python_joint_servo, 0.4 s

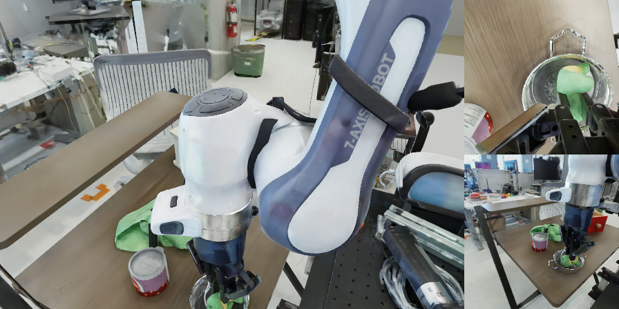R joints 6 25 11 -139 -16 163 -43, 450 169 44, -1 1 -100, -97 26 1, 17. Camera 290 433 528, 39 -73 -56, -88 -47 0
arm.servo_j([0.109, 0.443, 0.193, -2.417, -0.288, 2.844, -0.742])
arm.gripper.move(0.017)

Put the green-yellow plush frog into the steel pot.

arm.servo_j([0.126, 0.470, 0.181, -2.389, -0.312, 2.846, -0.723])
arm.gripper.move(0.044)
